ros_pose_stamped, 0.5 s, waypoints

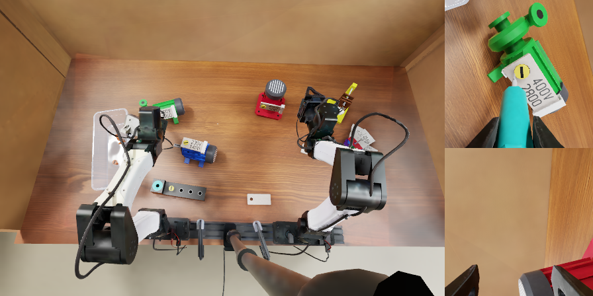R 477 -263 166, 97 4 -24, -25 5 -97, 53. L 345 283 146, 65 22 -72, 75 -31 58, 22. Camera -37 23 930, 36 2 -93, 4 -100 -1
right_pose: {position: {x: 0.4767, y: -0.2633, z: 0.1661}, orientation: {x: -0.554, y: 0.562, z: -0.411, w: 0.457}}
right_gripper: {position: 0.0531}
left_pose: {position: {x: 0.3450, y: 0.2829, z: 0.1463}, orientation: {x: 0.728, y: 0.575, z: 0.352, w: 0.123}}
left_gripper: {position: 0.0217}

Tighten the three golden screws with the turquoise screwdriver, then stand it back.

right_pose: {position: {x: 0.4766, y: -0.2627, z: 0.1668}, orientation: {x: -0.554, y: 0.558, z: -0.412, w: 0.461}}
right_gripper: {position: 0.0540}
left_pose: {position: {x: 0.3478, y: 0.2846, z: 0.1572}, orientation: {x: 0.719, y: 0.581, z: 0.358, w: 0.133}}
left_gripper: {position: 0.0000}
